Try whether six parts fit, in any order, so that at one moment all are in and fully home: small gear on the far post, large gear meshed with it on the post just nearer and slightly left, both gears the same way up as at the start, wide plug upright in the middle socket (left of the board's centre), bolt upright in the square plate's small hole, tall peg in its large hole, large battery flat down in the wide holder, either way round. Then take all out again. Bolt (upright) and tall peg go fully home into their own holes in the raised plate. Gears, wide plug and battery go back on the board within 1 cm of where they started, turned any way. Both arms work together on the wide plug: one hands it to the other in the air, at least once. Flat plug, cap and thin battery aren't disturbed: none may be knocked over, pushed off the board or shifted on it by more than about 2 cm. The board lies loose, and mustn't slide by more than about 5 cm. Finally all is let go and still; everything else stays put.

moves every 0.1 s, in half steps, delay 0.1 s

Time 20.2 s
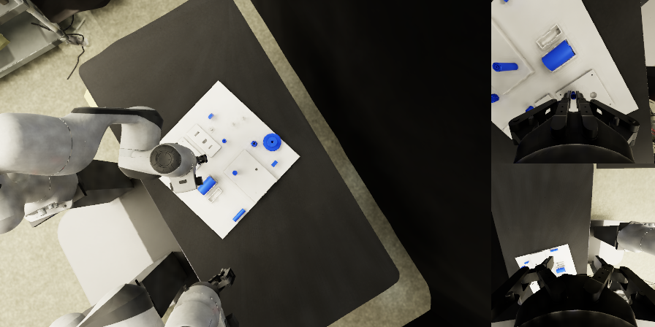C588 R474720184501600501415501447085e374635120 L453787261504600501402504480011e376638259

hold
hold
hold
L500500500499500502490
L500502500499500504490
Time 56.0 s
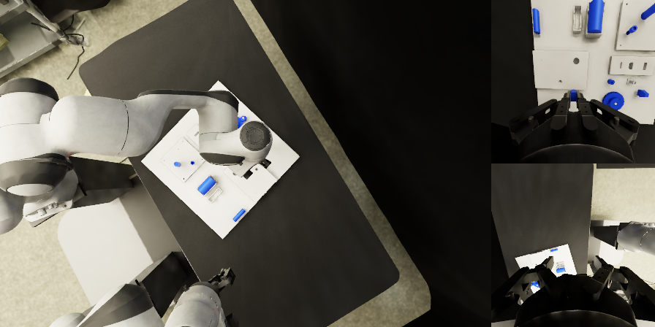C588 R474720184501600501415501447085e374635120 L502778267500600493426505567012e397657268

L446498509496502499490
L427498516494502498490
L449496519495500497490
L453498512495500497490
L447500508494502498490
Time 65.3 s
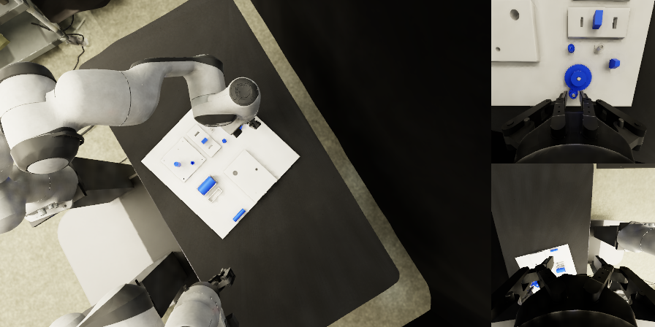C588 R474720184501600501415501447085e374635120 L496788299499600499427500569023e398663277

L498500499500500500482
L498500499500500500486
L500500500500500500486
L500486500500500500486
L500472500
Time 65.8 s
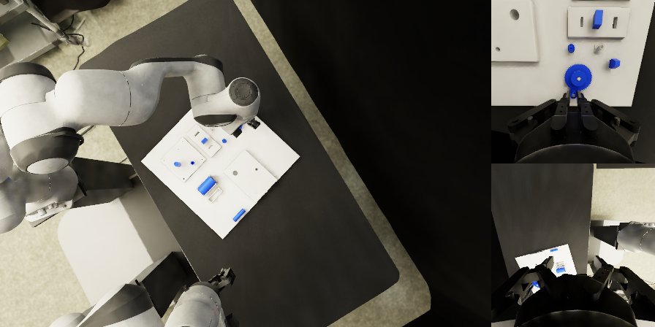C588 R474720184501600501415501447085e374635120 L496788299499600499427500569014e398663277

L501458496
L500456493
L511472466
L522486442
L523496441
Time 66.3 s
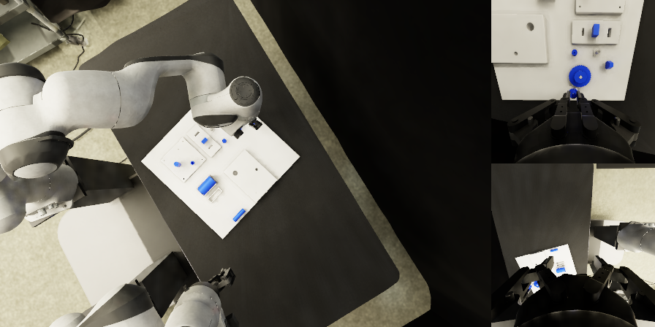C588 R474720184501600501415501447085e374635120 L497779295499600499427500569014e396659275

L523502448
L520508460
L521514454
L521512458
L513516480
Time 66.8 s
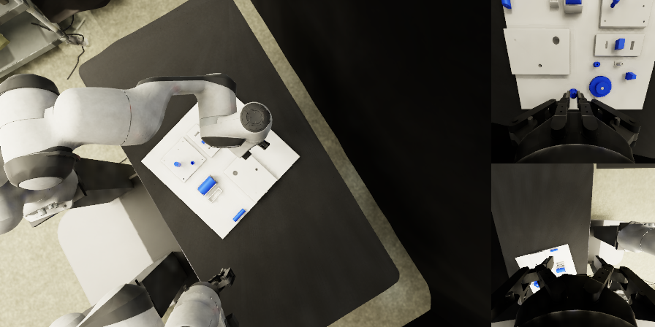C588 R474720184501600501415501447085e374635120 L503781281499600499428500569014e399661270

L506522494
L504524498
L505518496
L505512496
L505512496
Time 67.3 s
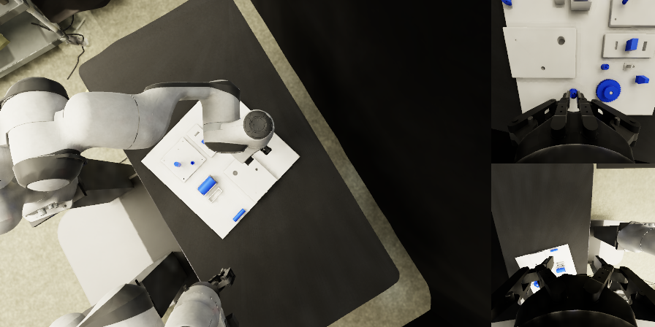C588 R474720184501600501415501447085e374635120 L504785279499600499427500569014e402663270

L505516496
L505516496
L506510499
L503502502
hold
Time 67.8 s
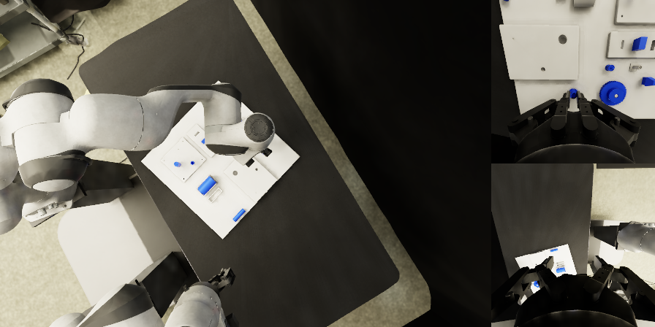C588 R474720184501600501415501447085e374635120 L505788278499600499427500569014e403665269

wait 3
L500502500
L502504501499498502490
L502504501499498502514
L503504499497498501514
L501502498498500499514
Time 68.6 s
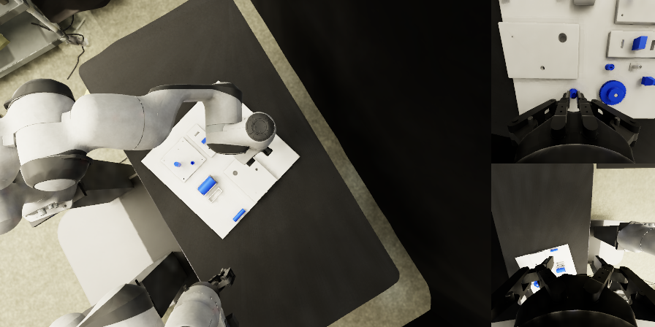C588 R474720184501600501415501447085e374635120 L505788278498600499427499568018e403666269

L501502498498500499507
L500486500
L500472500
L478468519
L454478536
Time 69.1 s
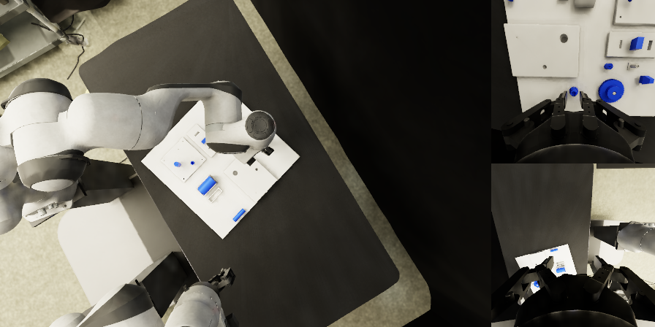C588 R474720184501600501415501447085e374635120 L505785279499600499427500568028e402664270

L455492538
L462498532499502497518
L468500522501502498518
L462500528500502500515
L468500529500502500506
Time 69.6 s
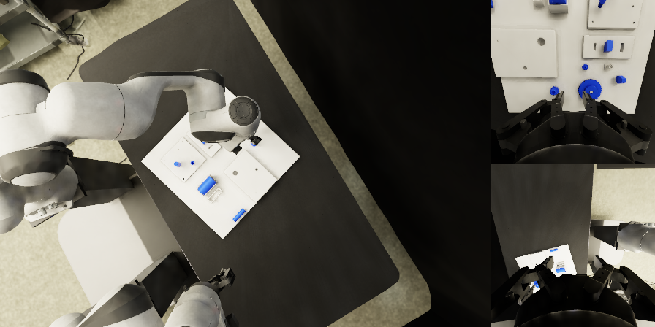C588 R474720184501600501415501447085e374635120 L494783288498600499427500568043e396658272

L484500513
L489504505
L488506507
L487508513
L489508512
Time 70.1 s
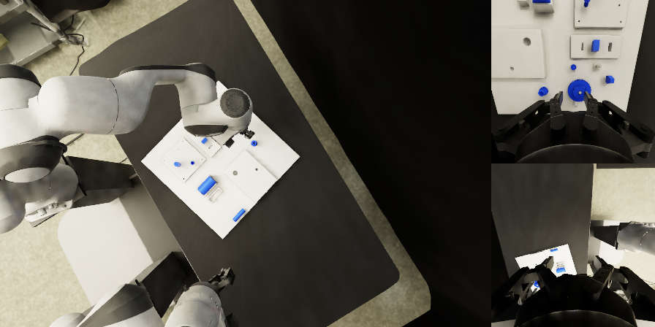C588 R474720184501600501415501447085e374635120 L490784292498600499427499569046e394656274

L491506506
L491506506
L490506508
L493504507
hold
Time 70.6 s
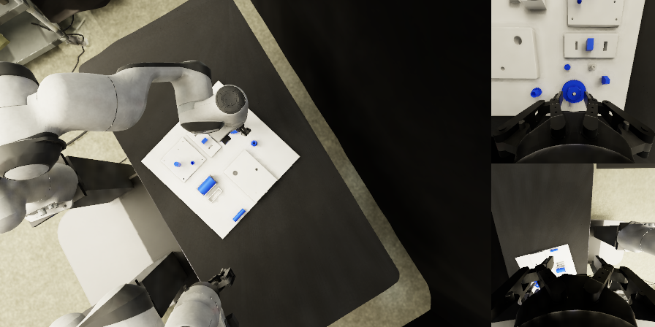C588 R474720184501600501415501447085e374635120 L487786294498600499427500569046e393656275

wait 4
L500508500
L500518500
L502520501
L502514501
L503502502501500498460
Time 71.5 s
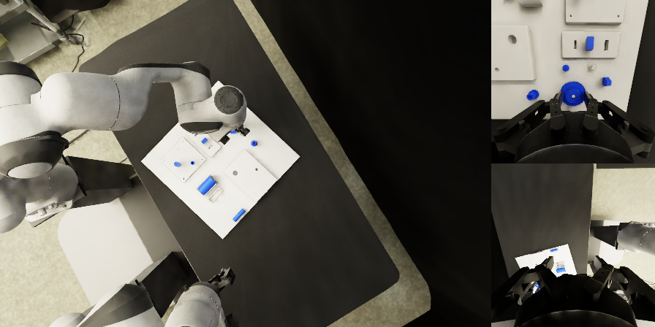C588 R474720184501600501415501447085e374635120 L487789294498600499428500569046e394657275

L503500499501500498460
L500500500500498500460
L500502500500498500466
L500502500500500500469
L500502500500500500469
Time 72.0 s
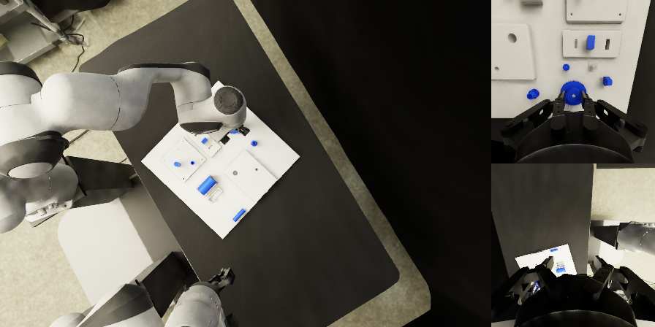C588 R474720184501600501415501447085e374635120 L487789294499600499427500569031e393657275

L500486500500500500469
L500472500
L504456498
L506452494
L533468483
L554484474
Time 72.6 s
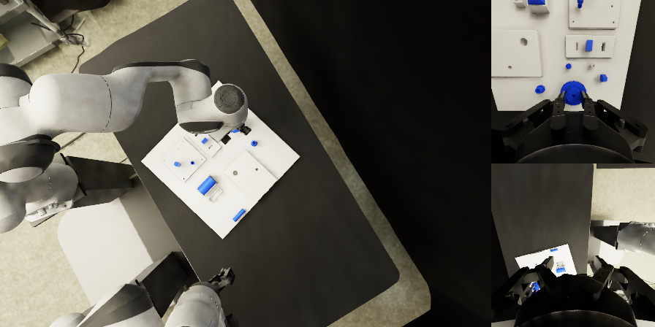C588 R474720184501600501415501447085e374635120 L489781294500600499428500569031e392654273

L561494471
L558498474
L559496480
L567498475
L568508471
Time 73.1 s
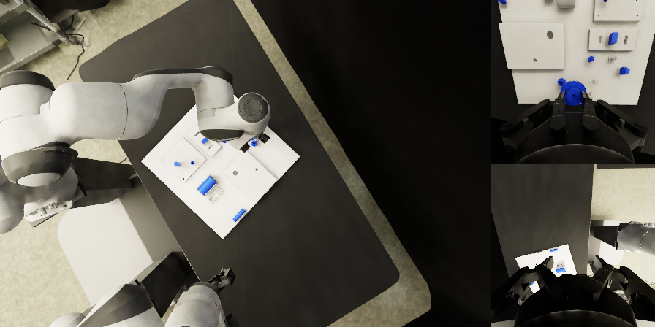C588 R474720184501600501415501447085e374635120 L504779286500600499428501569031e399661271

L559512477
L549512485
L541510486
L523502494
L513510499
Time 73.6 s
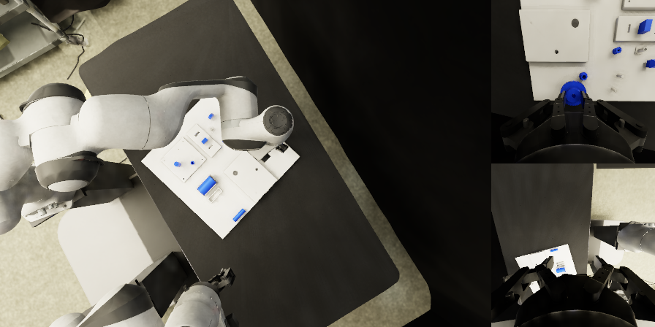C588 R474720184501600501415501447085e374635120 L517782280499600499428500569031e407672269

L506516502
L511522498
L512518496
L510510499
L507508500
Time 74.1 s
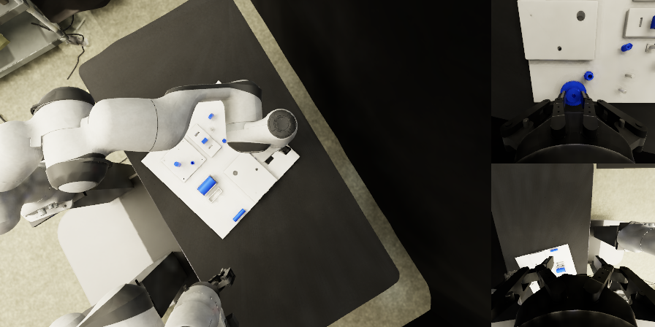C588 R474720184501600501415501447085e374635120 L519786279499600499428500569031e409676268

L507510500
L508514498
L507508500
L503502502
hold
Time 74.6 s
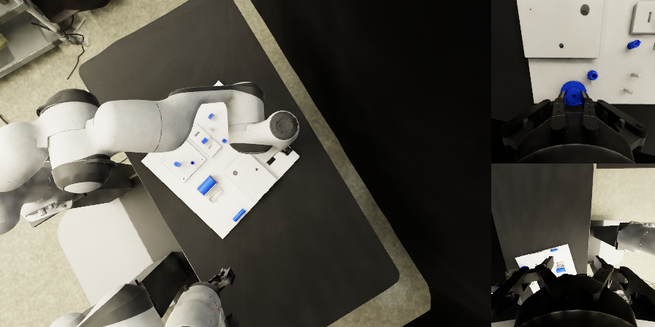C588 R474720184501600501415501447085e374635120 L520789279499600499428500569031e411679268

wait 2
L501502503499500502490
L501502503498502503490
L502502501499502502514
L501504498499500502512
L499504497500500500512
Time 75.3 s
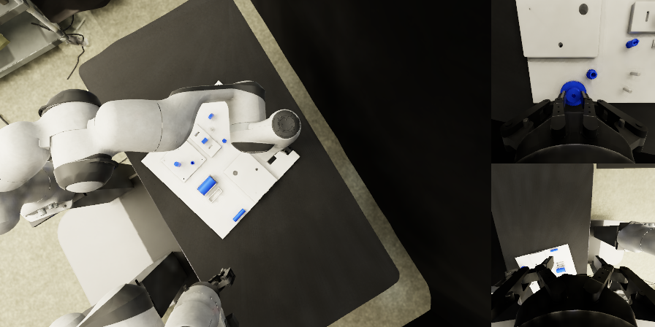C588 R474720184501600501415501447085e374635120 L520789279498600499428500569034e411679268

L501500498500500500507
L500476500499500502500
L493460500497500505500
L463460502488500511500
L437474504483500515500
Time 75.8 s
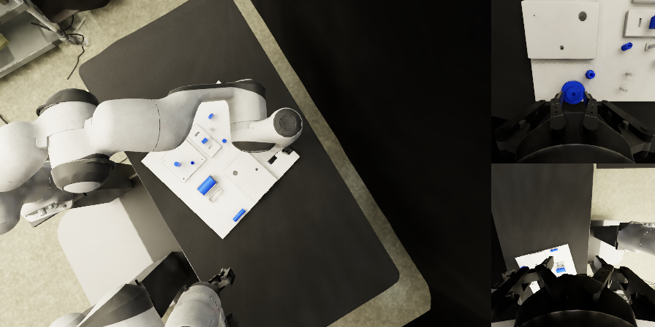C588 R474720184501600501415501447085e374635120 L519784279496600497428499569043e410678269

L425486507482500517500
L428490503482500517500
L428492495482502517500
L428498500482500517500
L452498504488500511500
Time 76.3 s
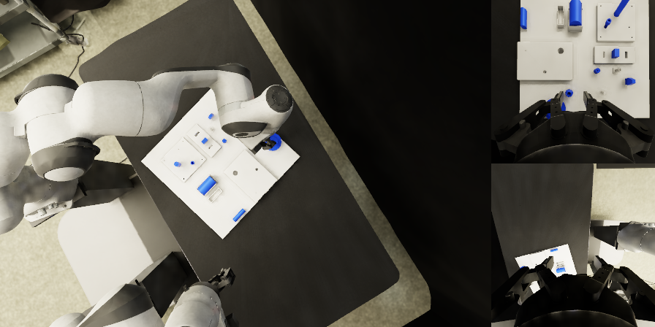C588 R474720184501600501415501447085e374635120 L501781280481596481428499569043e404670274

L453496502486500510484
L442496497484500513484
L422498501481500518486
L451498505488500511500
L455498499489500509500
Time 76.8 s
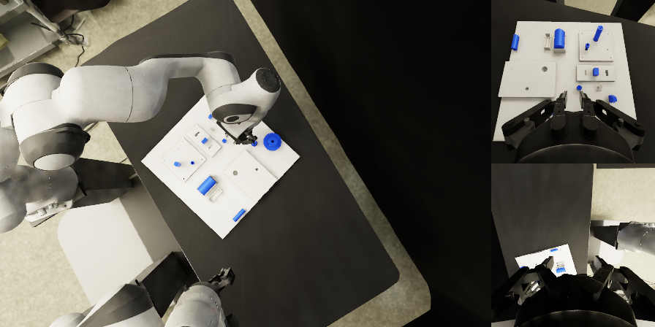C588 R474720184501600501415501447085e374635120 L485781282470590469427499569027e400668279

L447498496487500513500
L436500503484500513500
L451500508486500510500
L475498498494500506500
L483500493498500503500
